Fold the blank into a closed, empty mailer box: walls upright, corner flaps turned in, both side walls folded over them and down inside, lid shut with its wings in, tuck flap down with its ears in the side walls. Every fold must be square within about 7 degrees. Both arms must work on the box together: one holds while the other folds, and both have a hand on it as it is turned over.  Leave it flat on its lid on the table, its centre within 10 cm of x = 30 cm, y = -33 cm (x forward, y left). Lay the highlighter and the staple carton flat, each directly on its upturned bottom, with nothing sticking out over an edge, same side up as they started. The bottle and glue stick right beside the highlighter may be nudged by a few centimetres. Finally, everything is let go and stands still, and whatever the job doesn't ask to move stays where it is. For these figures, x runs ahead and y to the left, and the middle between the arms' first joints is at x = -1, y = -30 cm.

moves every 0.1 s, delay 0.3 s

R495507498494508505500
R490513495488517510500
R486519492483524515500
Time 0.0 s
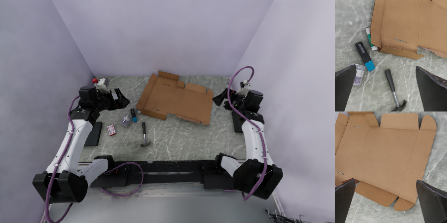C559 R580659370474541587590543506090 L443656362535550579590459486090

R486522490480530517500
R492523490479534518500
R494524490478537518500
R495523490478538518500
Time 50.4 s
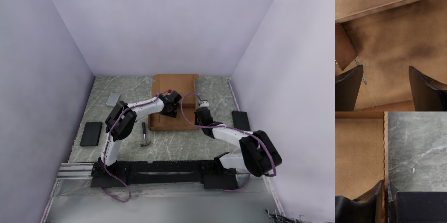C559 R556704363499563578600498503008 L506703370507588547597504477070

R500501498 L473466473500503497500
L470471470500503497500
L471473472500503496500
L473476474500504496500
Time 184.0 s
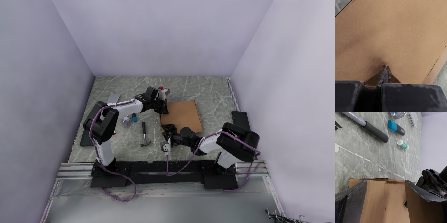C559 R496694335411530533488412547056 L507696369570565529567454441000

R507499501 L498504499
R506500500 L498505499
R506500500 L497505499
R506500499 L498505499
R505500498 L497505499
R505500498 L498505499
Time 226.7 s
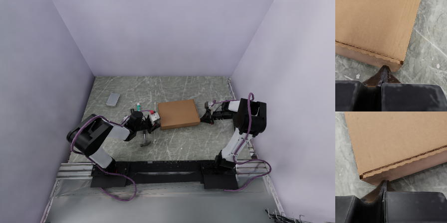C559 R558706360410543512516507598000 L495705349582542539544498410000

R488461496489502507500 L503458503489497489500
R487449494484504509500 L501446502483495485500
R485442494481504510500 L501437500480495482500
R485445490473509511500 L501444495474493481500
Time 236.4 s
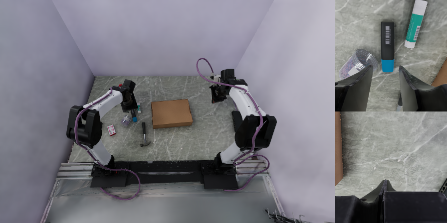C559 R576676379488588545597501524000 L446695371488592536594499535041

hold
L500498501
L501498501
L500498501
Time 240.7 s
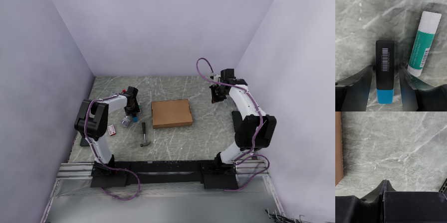C559 R575676379488588545597501524000 L446712375487592537594499535041

L500499499500500499488
L500500499500500499488
L500500498499500499488
L500500498499500499488
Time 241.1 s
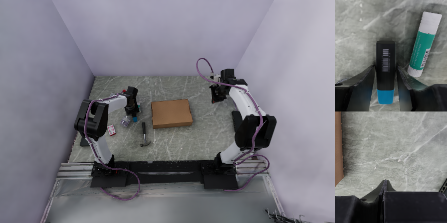C559 R575676379488588545597501524000 L445712375487592537594500535032

L500500498499500499494
L500500498499500499494
L500500498500500500494
L500500498500500500504
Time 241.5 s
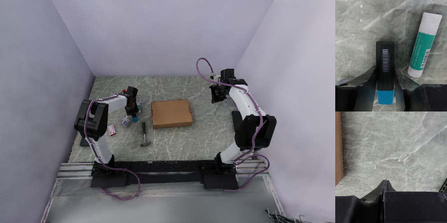C559 R575676379488588545597501524000 L445712375487592537594500535026

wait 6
L500479498
L500459498
L501439498
L502421501
L511421503503502499500
L519432497501504499500
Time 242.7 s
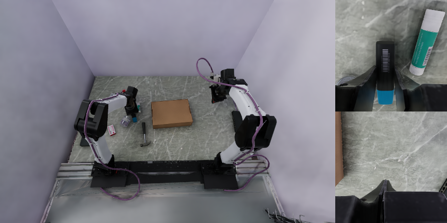C559 R575676379488588545597501524000 L445710374486593535594501535026

L533457492499507500500
L543475488497510500500
L545486490498510500500
L546491494498509500500
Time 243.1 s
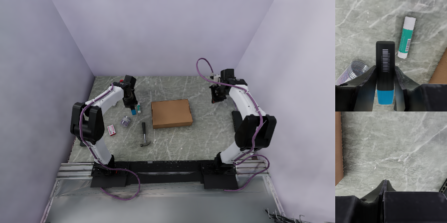C559 R575676379488588545597501524000 L447691378488591539594499533026

L546494498499508500500
L545493500500507499500
L548492500501508499500
L548491500501508499500
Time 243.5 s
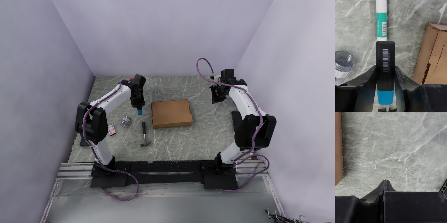C559 R575676379488588545597501524000 L462689376492592538598500520026

L546491501501507499500
L548491501500508499500
L548492500500508500500
L546492499500508500500
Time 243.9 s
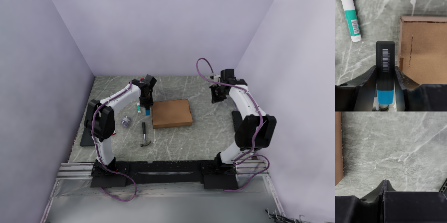C559 R575676379488588545597501524000 L476689377497592538600499510026

L547492497500508500500
L546492496500508500500
L544491497500508500500
L545492497500509500500
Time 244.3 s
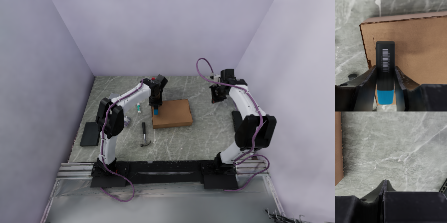C559 R575676379488588545597501524000 L490690378500592539600500500026

L543493495499509500500
L540494494499509500500
L530494492499507501500
L522499491499506501500
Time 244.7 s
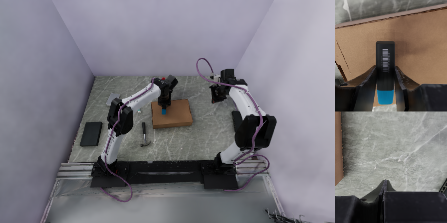C559 R575676379488588545597501524000 L502690379504592539600499493026

L516502492499505501500
L513503494499504501500
L514503495500503500500
L514500496501503500500
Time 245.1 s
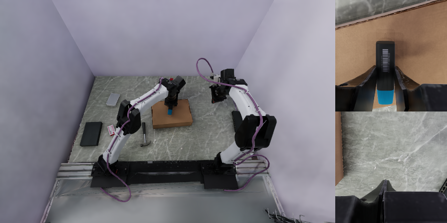C559 R575676379488588545597501524000 L512691379506592538599499487026

L512496495501503499500
L511495496501503499500
L510496498502502498500
L509498498502502498500
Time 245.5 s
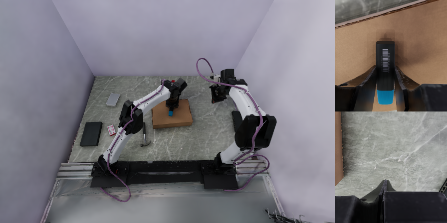C559 R575676379488588545597501524000 L513696378505593537599500485026

L510501498502502498500
L508500497
L508499497
L508498497
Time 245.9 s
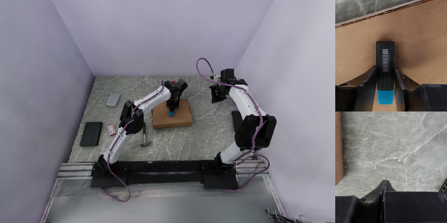C559 R575676379488588545597501524000 L514696378506593537599500484026

L508498497
L508498497
L508499497
L508499497
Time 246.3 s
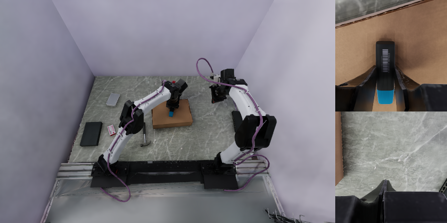C559 R575676379488588545597501524000 L514697379506593537599500484026

L508499497
L506498498501501499540
L504499499501501499540
L502499499501501499533
L500499499
L502478498
L502458497
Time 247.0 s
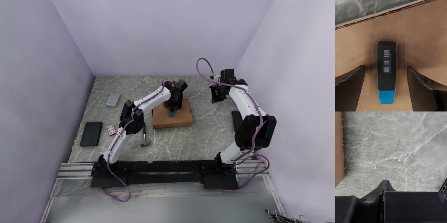C559 R575676379488588545597501524000 L514696379506593537599500484065

L498442496
L491435492
L471455481496498502500
L455478473493495504500
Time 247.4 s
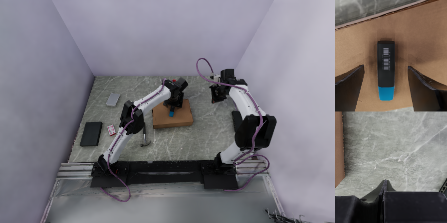C559 R575676379488588545597501524000 L515691380508592539599499484066

L453495472491494506500
L458484481497492500500
L471470493506491492500
L466474488505490492500
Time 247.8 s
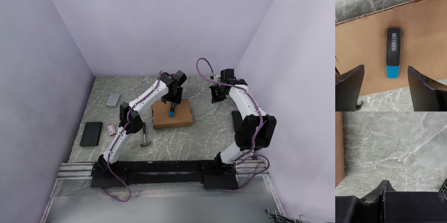C559 R575676379488588545597501524000 L508683376503594534599502485066

L463475488505489492500
L464477491506489492500
L465482491505489493500
L464485488504490494500
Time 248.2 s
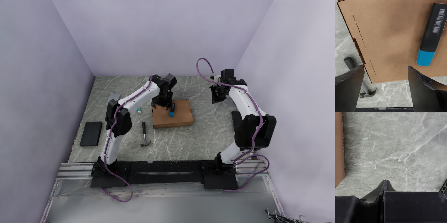C559 R575676379488588545597501524000 L492683369498596529600504493066

L464485489504490494500
L463486488504490495500
L463486488504490495500
L462487487503490495500
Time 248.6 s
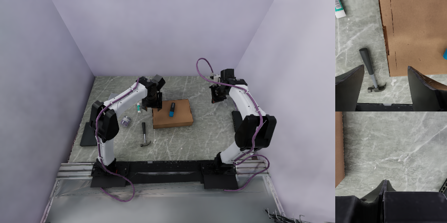C559 R575676379488588545597501524000 L478683365497596528600503503066

L462488487503490495500
L461489487502490496500
L461490486502491497500
L462491486502492497500
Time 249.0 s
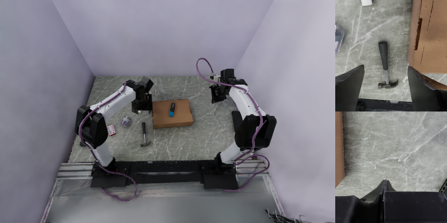C559 R575676379488588545597501524000 L466683361495596527599502512066

L461492485502493498500
L460493484502493498500
L460493485502494498500
L460494485502494498500
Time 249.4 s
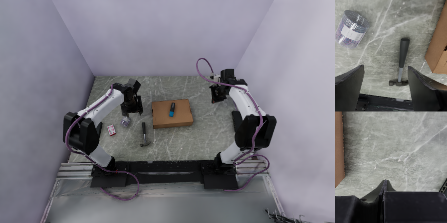C559 R575676379488588545597501524000 L453684356493597525597501524066

L460494485501494499500
L460494485501494499500
L474493489501497499500
L474494488501498499500
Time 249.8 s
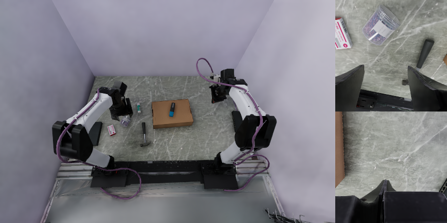C559 R575676379488588545597501524000 L437685350491597523594500535066

L472495486501498499500
L464497483500496499500
L472495487501497500500
L478499490501498500500
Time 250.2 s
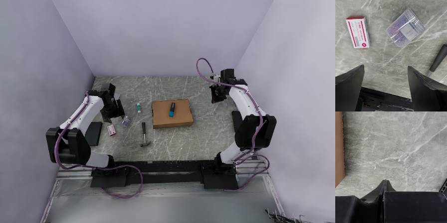C559 R575676379488588545597501524000 L428685348490597521592500540066

L484504492
L484507492501499500500
L487502495
L494502500503501500500
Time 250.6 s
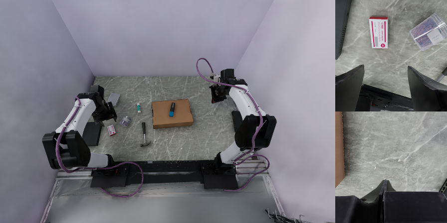C559 R575676379488588545597501524000 L418687343490598518589501546066

L499502503504502500500
L501505503504502500500
L501505503504501500500
L501504504504501500500
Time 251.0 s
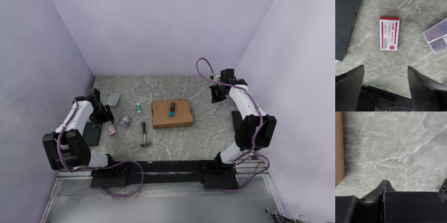C559 R575676379488588545597501524000 L414690341489598516588502548066

L500502504504501500500
L500503504504501500500
L500502503503500500500
L501500503
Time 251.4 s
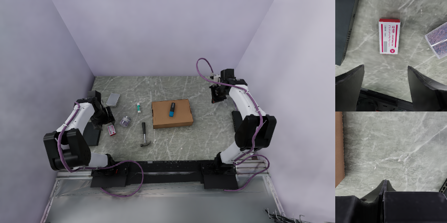C559 R575676379488588545597501524000 L414694341489598517588502547066

L501497503
L501496503
L501496502
L501496502
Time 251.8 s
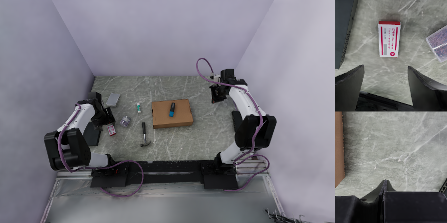C559 R575676379488588545597501524000 L414696341489598518588501547066

L501496502
L501496501
L501497501
L501497501
L501497501
L500498501
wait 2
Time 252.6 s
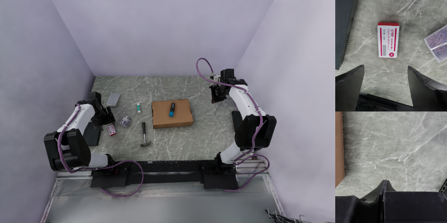C559 R575676379488588545597501524000 L414695341489598519588501547066

L499513503500502500500
L499524504
L499527504
L499531502499503500500
L498529504
L498523504
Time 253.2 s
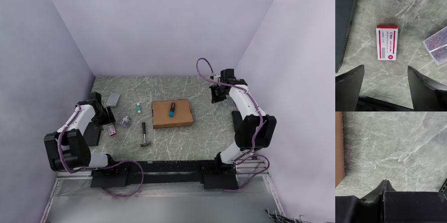C559 R575676379488588545597501524000 L414697342489597521588500547066

L498522503
L498520502
L498520500
L499517499
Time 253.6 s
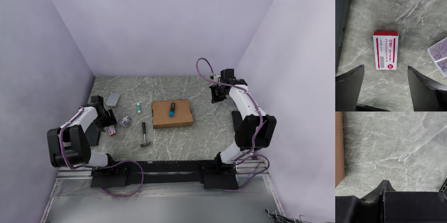C559 R575676379488588545597501524000 L414703342490597521589500546066

L498516499
L498515499
L499517498
L499518496497501500500
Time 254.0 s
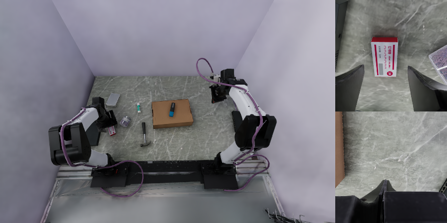C559 R575676379488588545597501524000 L414707343489597522589499545066

L499517496
L499514497
L499511497
L499509497
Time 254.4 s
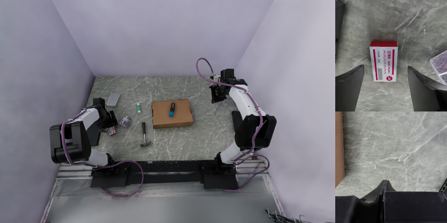C559 R575676379488588545597501524000 L414709343489597522589499545066

L499508496
L499508495
L499508495497501500500
L499508495
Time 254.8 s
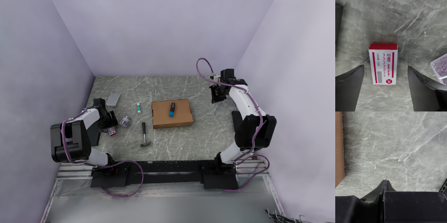C559 R575676379488588545597501524000 L414710344489597522589499545066

L499505497
L499502499
hold
hold
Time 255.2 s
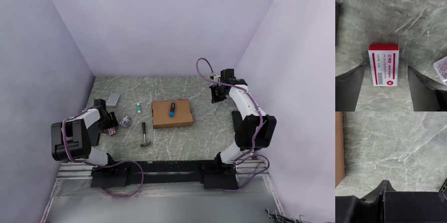C559 R575676379488588545597501524000 L414712343490597520590500544066

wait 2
L500500500500500500494
L500500500500500500494
L500500500500500500488
L500500500500500500488
L500500500500500500488
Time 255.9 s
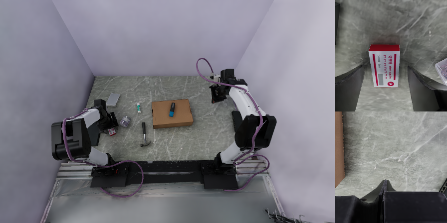C559 R575676379488588545597501524000 L414712343490597520590500544063

L500500500500500500488
L500500500500500500488
L500500500500500500488
L500500500500500500488
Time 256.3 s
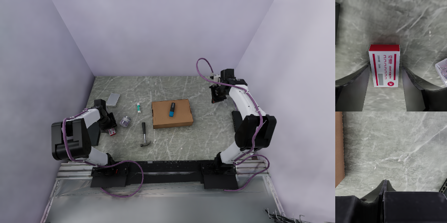C559 R575676379488588545597501524000 L414712343490597520590500544048

L500500500500500500488
L500500500500500500494
L500500500500500500494
L500500500500500500494
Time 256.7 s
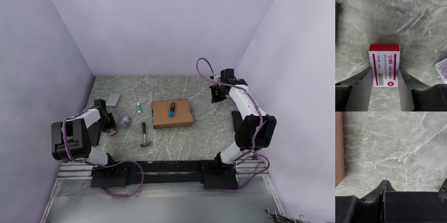C559 R575676379488588545597501524000 L414712343490597520590500544037

L500500500500500500504
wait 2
L500478500
L500457500
L500436500
L500421501
L512430499500502500500
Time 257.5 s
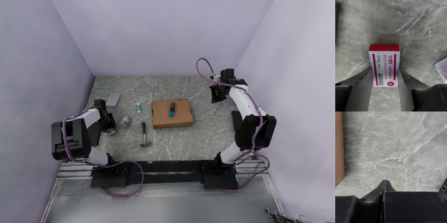C559 R575676379488588545597501524000 L414711342490598519590501544037

L524446494496504499500
L539471495494507498500
L547485498494509499500
L546493503496508499500
